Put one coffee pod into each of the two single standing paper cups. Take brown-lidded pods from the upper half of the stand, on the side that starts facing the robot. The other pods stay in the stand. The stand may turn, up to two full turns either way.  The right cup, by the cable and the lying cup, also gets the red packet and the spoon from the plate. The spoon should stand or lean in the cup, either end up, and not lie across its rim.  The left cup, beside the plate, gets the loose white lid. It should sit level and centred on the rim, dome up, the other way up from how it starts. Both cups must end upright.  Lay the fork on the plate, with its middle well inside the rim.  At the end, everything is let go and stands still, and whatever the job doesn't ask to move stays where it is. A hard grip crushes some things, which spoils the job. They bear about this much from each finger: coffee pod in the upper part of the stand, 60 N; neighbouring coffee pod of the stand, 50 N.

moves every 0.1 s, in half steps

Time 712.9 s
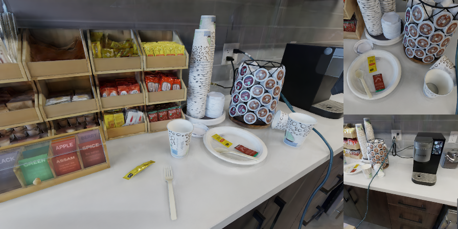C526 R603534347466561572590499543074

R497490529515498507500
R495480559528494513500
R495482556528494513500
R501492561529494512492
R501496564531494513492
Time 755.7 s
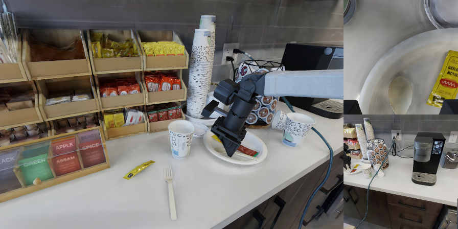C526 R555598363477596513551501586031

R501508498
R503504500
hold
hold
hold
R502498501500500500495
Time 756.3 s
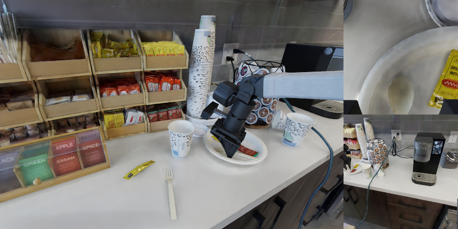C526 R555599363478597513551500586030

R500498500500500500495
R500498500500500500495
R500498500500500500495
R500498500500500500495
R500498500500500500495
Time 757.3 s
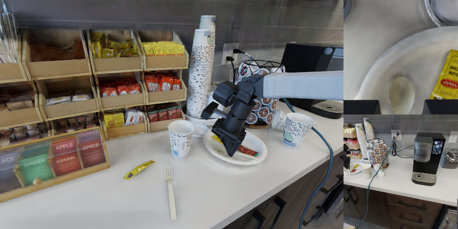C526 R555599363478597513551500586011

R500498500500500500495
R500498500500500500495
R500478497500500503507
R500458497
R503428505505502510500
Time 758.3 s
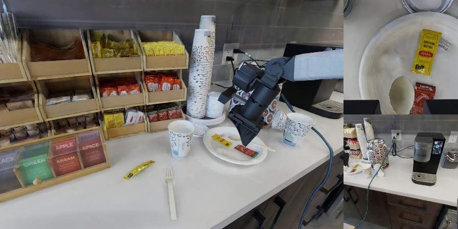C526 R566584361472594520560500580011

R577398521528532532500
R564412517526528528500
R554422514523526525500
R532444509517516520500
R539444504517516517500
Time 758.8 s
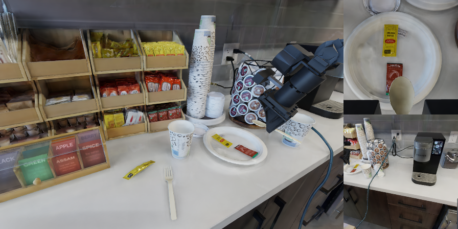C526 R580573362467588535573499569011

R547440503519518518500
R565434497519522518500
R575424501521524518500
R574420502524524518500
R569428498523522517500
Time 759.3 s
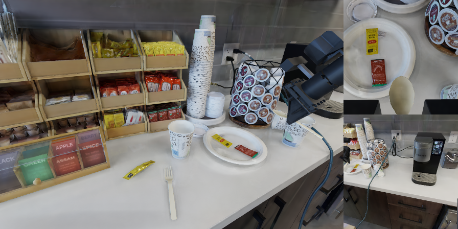C526 R594564361468582547582499558011

R544448498517516514500
R538456498515514513500
R535462498515512510500
R539464494514512509500
R535458496514512509500
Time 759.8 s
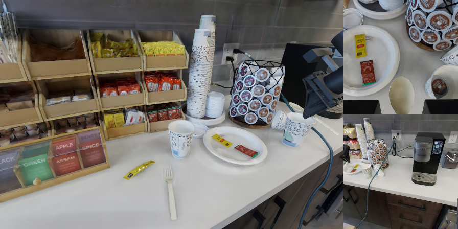C526 R602559361469578555587499550011

R531460500514510509500
R520468498512508508500
R525470495512508508500
R532466493514510509500
R528468495512508508500
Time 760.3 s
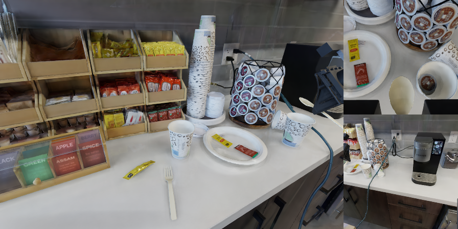C526 R608555360471575560589499545011

R517472499512506508500
R501478498508502506500
R498486499506500505500
R498486496506500505500
R498488496506500505500
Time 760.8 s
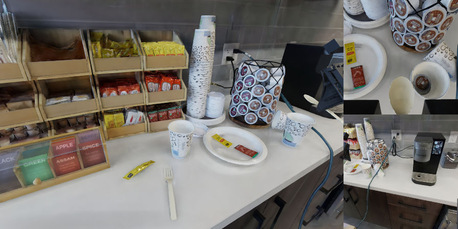C526 R610554361472573562590499543011

R498488496506500505500
R497488497505500504500
R496492502
hold
hold
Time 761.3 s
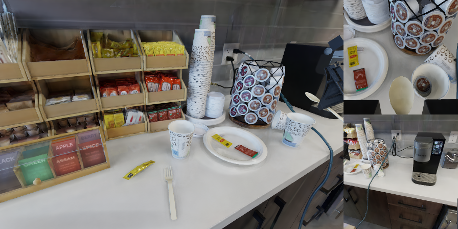C526 R609552360470571564590499543011

hold
hold
R504496508512494505500
R506488518525488511500
R511482525537484515500
R514472533547482519500
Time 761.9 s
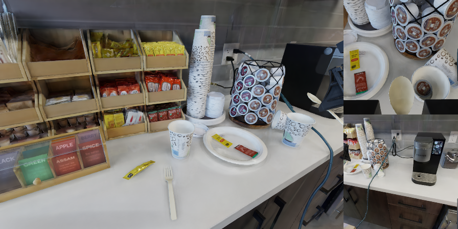C526 R611554361464564568589501545011

R506460539553478521500
R501454543556474521500
R494448545557472522500
R492444543557472522500
R492444540554472522500
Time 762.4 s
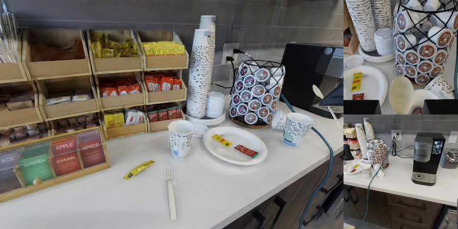C526 R613551368449537578584501554011

R491440539554472522500
R495446537547474522500
R496462536541476519500
R497478534531480519500
R498488530527480518500
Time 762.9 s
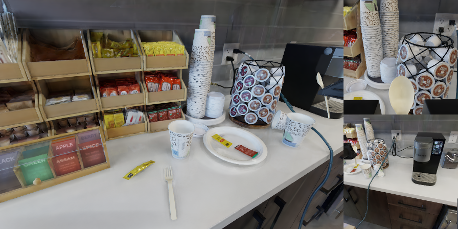C526 R614545376437510577577497564011

R500490528525482516500
R502488528525482516500
R502490528523484517500
R502490528523484517500
R504494527521486515500
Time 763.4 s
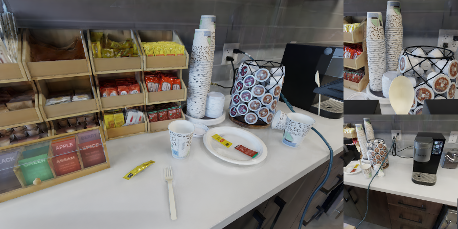C526 R615545382430494571572497570011

R506498526521486512500
R506516521518490510500
R507532516516494506500
R504550511512498502500
R505562504507500501500
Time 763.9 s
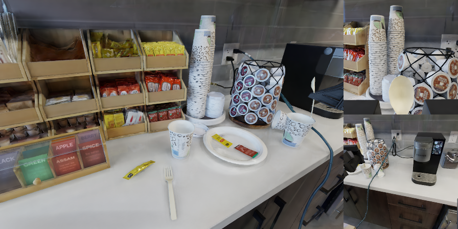C526 R615552386427485567568495573011

R504566501502500501500
R506550502
R505540504500502500500
R505532504
R505536504497502500500
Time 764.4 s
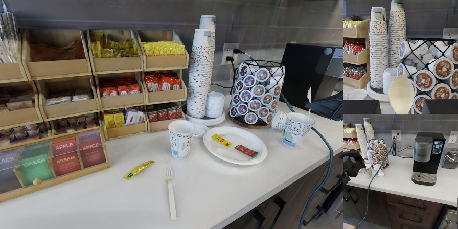C526 R615560385427485567568495573011

R505542504
R505534504
R503532503
R505530504
R505534504
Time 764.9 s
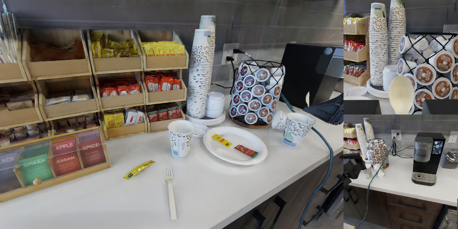C526 R615564385427485567568496573011

R505536504494502500500
R503534503494502500500
R503526503
R503522503
R505520504494502500535
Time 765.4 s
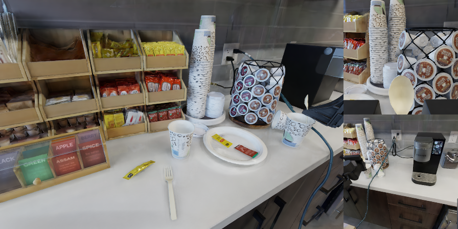C526 R615566385427486567568496573016

R505520504494502500535
R503518503494502500524
R503512503
R503506503
R503504503
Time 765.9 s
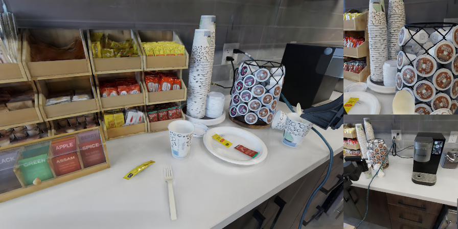C526 R615568385427486567568498573046

R503504503
R503504503
R502502501
hold
hold
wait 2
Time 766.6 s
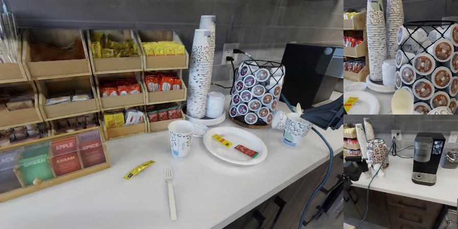C526 R616569385428487568569499573046

hold
hold
R511498483495498496500
R523498470488496492500
R531488458486494488500
R526470454488492487500
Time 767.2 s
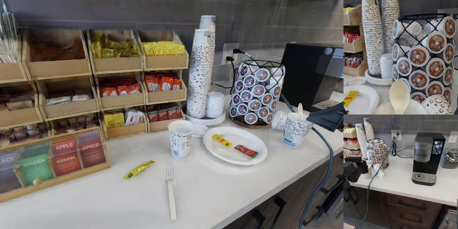C526 R621569382429493570570502571046

R512470458489488485500
R502482460488488487500
R495496462485488487500
R494500464485488487500
R494496466486488486500
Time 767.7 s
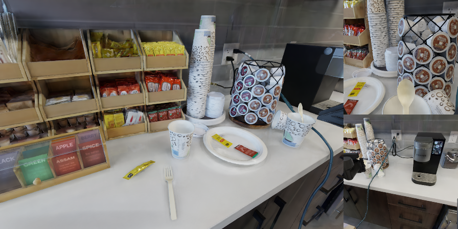C526 R623566376427505568568502573046

R495490469489488485500
R495486472489488485500
R495480475492488485500
R495478475492488485500
R494478474492488485500
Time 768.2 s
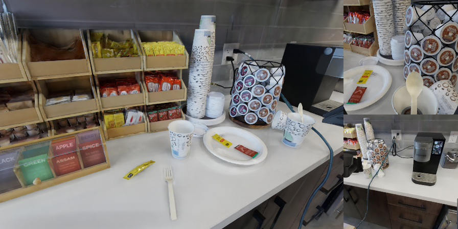C526 R623566371425517564565503576046

R491480474492490485500
R489482473492490485500
R489484473490492481500
R491484477488494480500
R486486480487496476500
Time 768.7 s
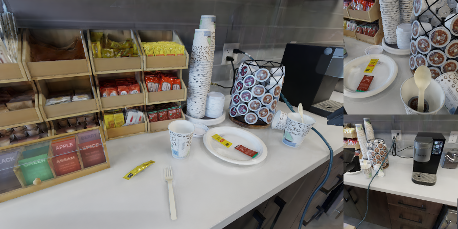C526 R623565366425530559563503578046

R483490480485500471500
R471498481480504465500
R462502486475510458500
R447508495474514457500
R439514501474518457500
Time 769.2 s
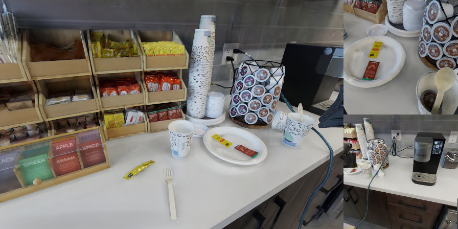C526 R614566363434553553563501578046

R462512505480518470500
R464524506476522472500
R459532502472522471500
R459522505477520475500
R440518499477514475505
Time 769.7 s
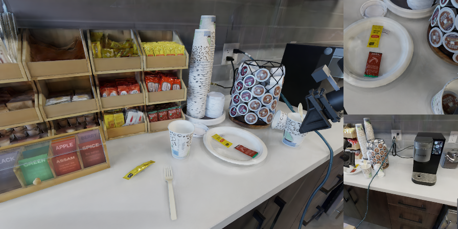C526 R603572362449573546567500575046

R440520496475516474505
R450516500478516476500
R442518501477514478500
R439518498477512478500
R441514502480512480500
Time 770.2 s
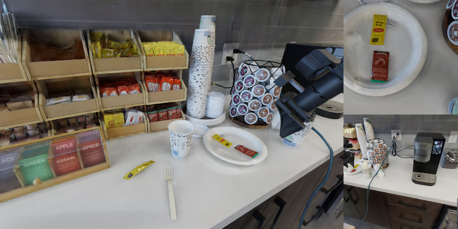C526 R591576363463586536570500572051

R439512501481510482500
R447510497482510485500
R455506504485508487500
R462506502488508490500
R473502498491506492500
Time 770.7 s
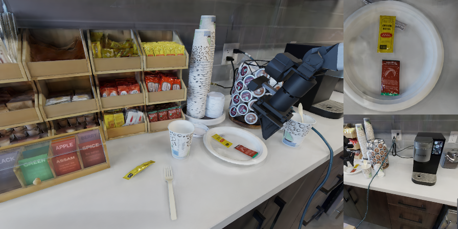C526 R581579364472592528571500570051

R474500496492506494500
R476500498495504496500
R473498501497504497500
R472500502496504499500
R471500504
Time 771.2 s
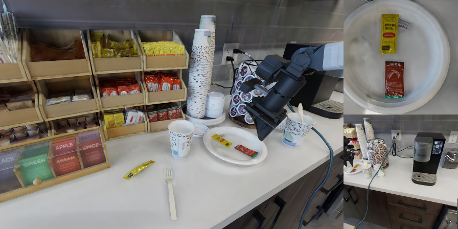C526 R578580364476594525572500569051

R471498507497504500500
R475498502
R479496500
R484496500
R487496500
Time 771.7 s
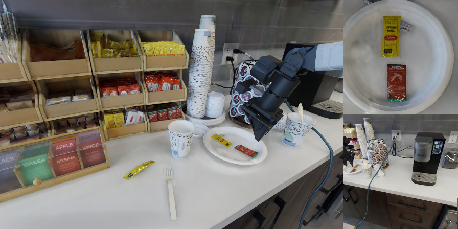C526 R576580364477594524573500569051

R486496501
R485494503
R486496504
R489496504
R496498502
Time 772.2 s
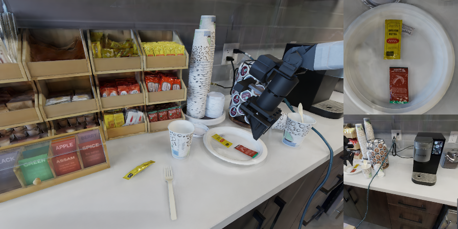C526 R575580364477594525573500568051

hold
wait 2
R491518508497500497500
R484536516495500496500
R475556523494500495500
R475562521492500494500
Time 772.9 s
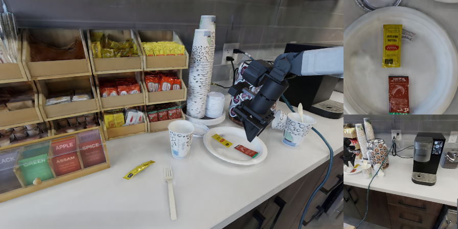C526 R571586367478595523573501568051

R477554518495500493500
R483534511
R489524507
R494520508
R495520509
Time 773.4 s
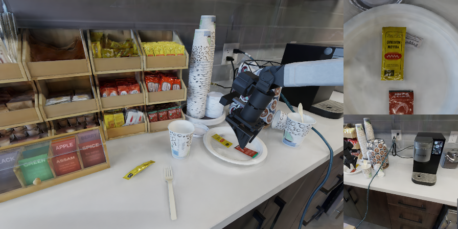C526 R569593369480596520573501568051

R494522510
R494516510
R494512510
R494512510
R494516508
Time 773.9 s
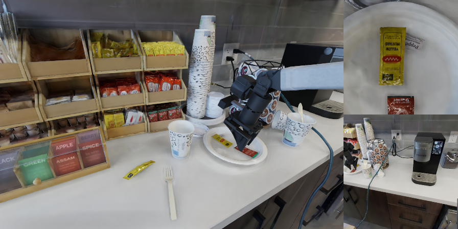C526 R568596370480596521573500568051

R496522505500500500500
R499522502
R501520498
R500510500
hold
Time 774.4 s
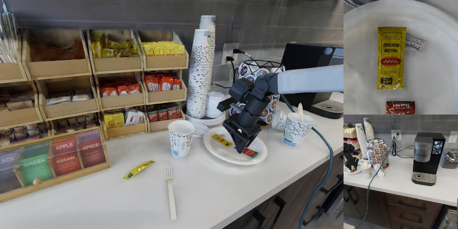C526 R568599370481596520573501568051

hold
R499500502502500501495
R499500502502500501495
R499500502502500501495
R500500500502500501495
R501500498500500500495
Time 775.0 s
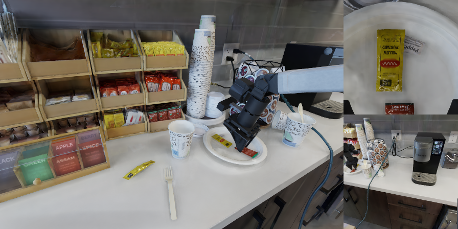C526 R568599371481596521574500568038

R503500497500500500495
R501500496500500500495
R501500496498500499495
R504500495498500499495
R504500495498500499495
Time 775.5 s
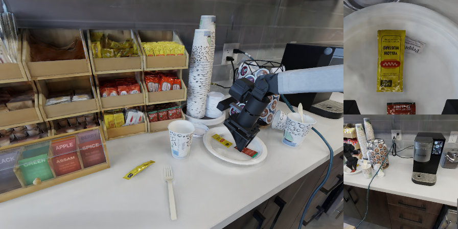C526 R567599371480596521574500568032

R504500495498500499495
R504500495498500499507
R504500495
R504500495
R503500497
R504500495
R504500495
R503500497
R503500497
R503500497
R503500497
R503500497
R503500497
R503500497
R506482492497500497500
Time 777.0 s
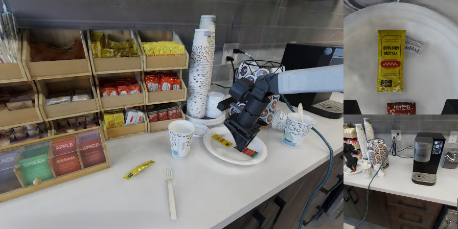C526 R568599371480596521574500568031

R509462486494500495500
R507434498502502501500
R498406521514502512500
R510396532526508522500
R526382535538512529500
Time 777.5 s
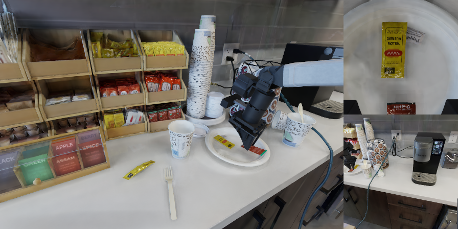C526 R571593366484597516574501568031

R549376529543516533500
R559382532547520534500
R562388532548520536500
R565394526548520536500
R570394517548520533500
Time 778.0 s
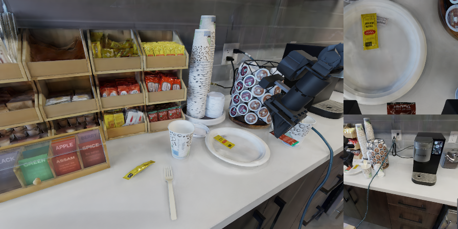C526 R590576360476591535582500557031

R574392515549520531500
R574392515549518529500
R571396515548518527500
R551414520542512522500
R536430523535508517500
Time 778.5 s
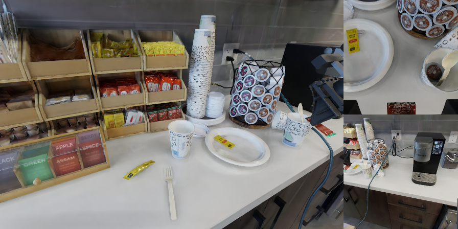C526 R608562356473579555590499544031

R511450527527502512500
R497466529521498510500
R490472528519496508500
R490472528518496507500
R489472525518496507500
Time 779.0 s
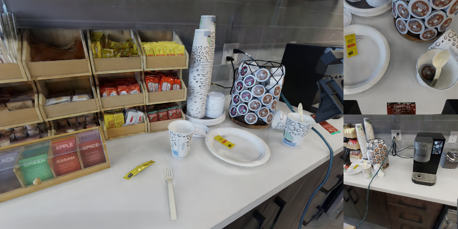C526 R609560357472577558590500543031

R491470526518498507500
R491472523516498506500
R493476518513498503500
R495484512509498502500
R499492507
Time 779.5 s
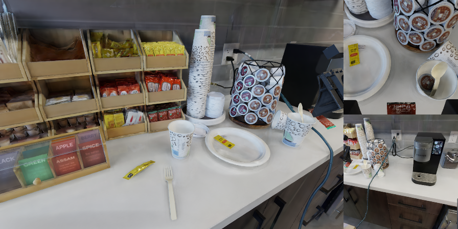C526 R608557360469572563590499544031

R500498503
hold
hold
hold
R502494510513502506500
R503486521527502512500
